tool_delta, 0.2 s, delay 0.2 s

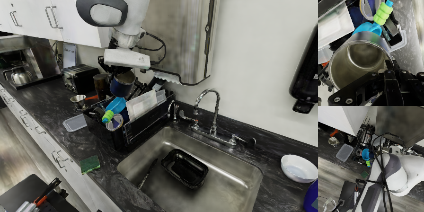R -187 215 607, -40 84 37, -89 -27 -37, 6. Camera 742, -2 51 86, 100 4 0

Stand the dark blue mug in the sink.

R562483484512517511495
